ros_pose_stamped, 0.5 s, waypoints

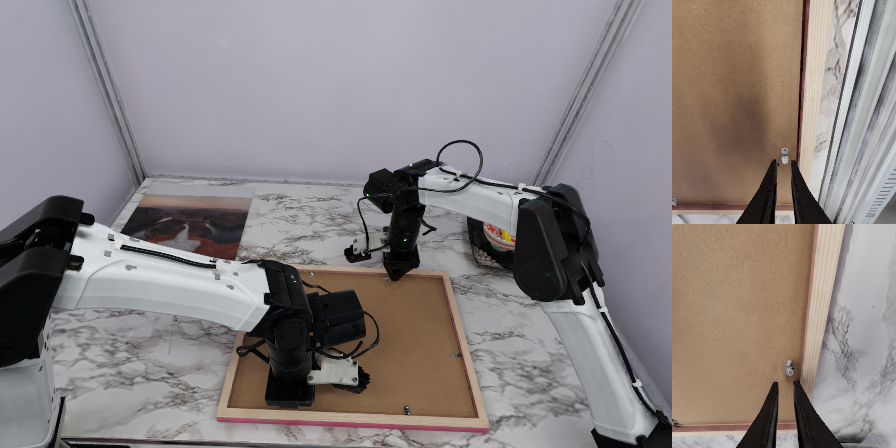R 378 -120 41, 1 0 -100, 100 -1 1, 16. L 109 65 43, 1 -4 -100, -100 1 -2, 15. Camera -167 24 640, 76 -2 -65, 1 -100 4
right_pose: {position: {x: 0.3779, y: -0.1202, z: 0.0408}, orientation: {x: 0.710, y: 0.704, z: 0.005, w: 0.003}}
right_gripper: {position: 0.0162}
left_pose: {position: {x: 0.1090, y: 0.0651, z: 0.0428}, orientation: {x: 0.703, y: -0.711, z: 0.020, w: 0.009}}
left_gripper: {position: 0.0155}

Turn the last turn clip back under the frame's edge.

right_pose: {position: {x: 0.3804, y: -0.1203, z: 0.0266}, orientation: {x: 0.710, y: 0.704, z: 0.000, w: 0.003}}
right_gripper: {position: 0.0150}
left_pose: {position: {x: 0.1090, y: 0.0655, z: 0.0259}, orientation: {x: 0.703, y: -0.711, z: 0.000, w: -0.001}}
left_gripper: {position: 0.0148}
